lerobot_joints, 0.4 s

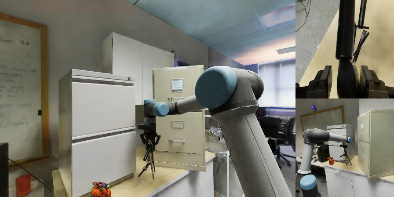R joints -189 -69 82 -103 -90 -131, 645 34 225, 0 0 -100, 85 53 0, 30. Camera -12 517 529, 81 -58 1, -58 -81 -2
{"j1.pos": -189.0, "j2.pos": -69.1, "j3.pos": 82.4, "j4.pos": -102.9, "j5.pos": -90.0, "j6.pos": -131.1, "grip.pos": 35}

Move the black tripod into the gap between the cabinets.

{"j1.pos": -192.3, "j2.pos": -60.3, "j3.pos": 68.9, "j4.pos": -98.5, "j5.pos": -90.1, "j6.pos": -155.4, "grip.pos": 0}
